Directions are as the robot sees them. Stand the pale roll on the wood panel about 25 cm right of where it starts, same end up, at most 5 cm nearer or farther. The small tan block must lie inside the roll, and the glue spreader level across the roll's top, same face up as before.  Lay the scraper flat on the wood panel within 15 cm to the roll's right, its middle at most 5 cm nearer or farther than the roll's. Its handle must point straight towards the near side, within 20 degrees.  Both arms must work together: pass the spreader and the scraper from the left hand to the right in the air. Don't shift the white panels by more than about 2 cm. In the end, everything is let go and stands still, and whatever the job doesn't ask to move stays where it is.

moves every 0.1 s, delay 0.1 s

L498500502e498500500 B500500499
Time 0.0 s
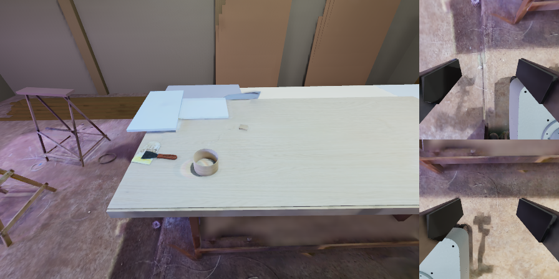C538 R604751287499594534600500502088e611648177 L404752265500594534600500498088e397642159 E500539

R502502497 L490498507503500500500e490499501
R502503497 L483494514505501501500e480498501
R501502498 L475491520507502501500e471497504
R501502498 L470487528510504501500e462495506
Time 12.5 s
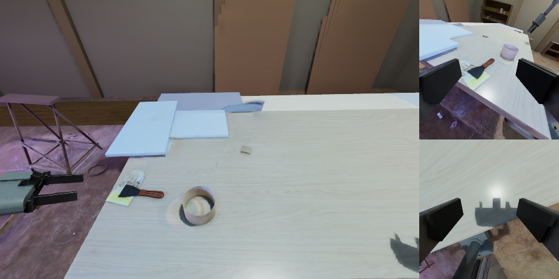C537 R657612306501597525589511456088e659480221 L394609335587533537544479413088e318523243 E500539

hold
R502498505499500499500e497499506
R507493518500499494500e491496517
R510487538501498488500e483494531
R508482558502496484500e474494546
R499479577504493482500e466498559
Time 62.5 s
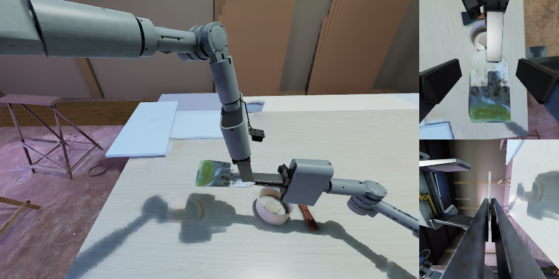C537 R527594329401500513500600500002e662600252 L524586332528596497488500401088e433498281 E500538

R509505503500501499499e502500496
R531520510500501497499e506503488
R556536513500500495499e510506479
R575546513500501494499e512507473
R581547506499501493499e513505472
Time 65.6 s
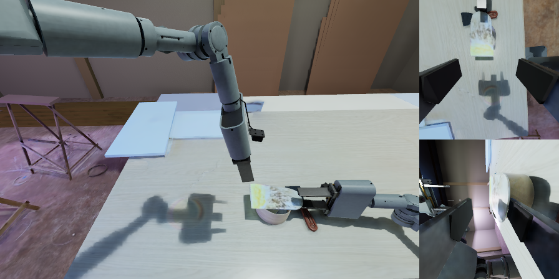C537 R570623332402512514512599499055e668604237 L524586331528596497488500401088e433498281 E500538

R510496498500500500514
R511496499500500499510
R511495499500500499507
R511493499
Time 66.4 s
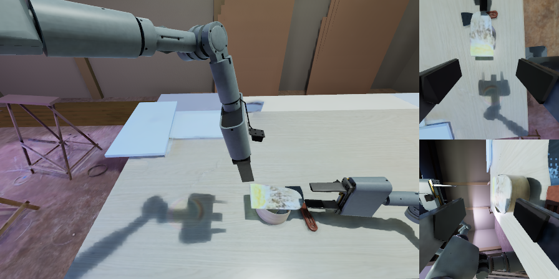C537 R578618331402512513512599499079e671602235 L524586331528596497488500401088e433498281 E500538

R505494500500500500509
R507491499500500500509
R508489499
R507489499
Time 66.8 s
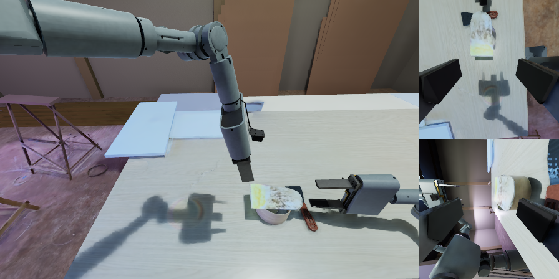C537 R581615330402512513512599498088e672600235 L524586331528596497488500401088e433498281 E500538

R506489499e501500497
R506488499e501502497
R504493500
hold
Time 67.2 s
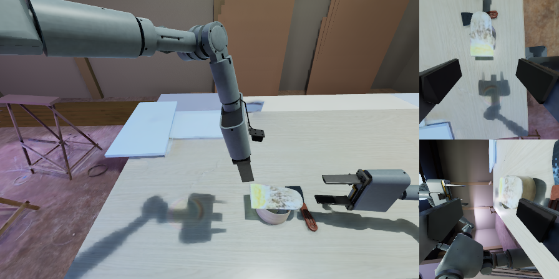C537 R583610330402512514511599498088e673600234 L524586331528596497488500401088e433498281 E500538

hold
hold
hold
hold
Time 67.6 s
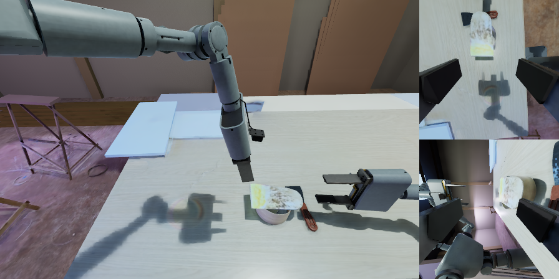C537 R583610330402512513511599498088e673600234 L524586331528596497488500401088e433498281 E500538

hold
hold
hold
hold
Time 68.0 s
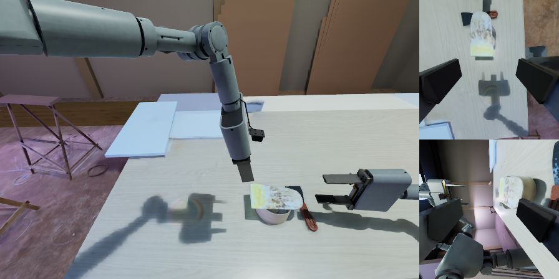C537 R583610330402512513511599498088e673600234 L524586331528596497488500401088e433498281 E500538

hold
hold
hold
hold
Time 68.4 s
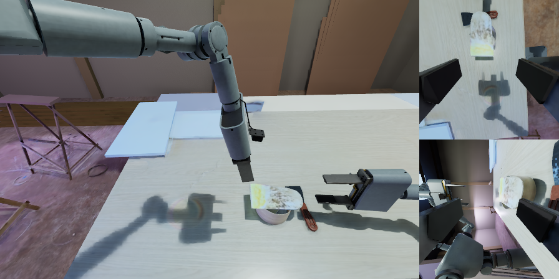C537 R583610330402512513511599498088e673600234 L524586331528596497488500401088e433498281 E500538

done
